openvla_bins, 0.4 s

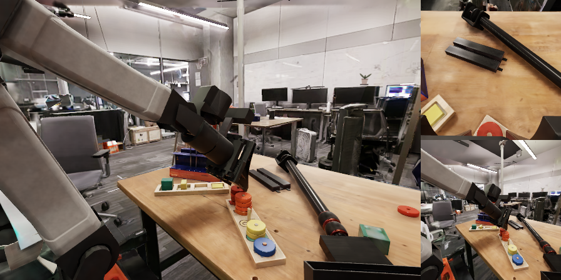R 63 109 506, 61 47 64, 67 13 -73, 48. Camera 276, -3 -98 -21

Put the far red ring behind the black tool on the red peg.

160 109 118 129 140 131 167
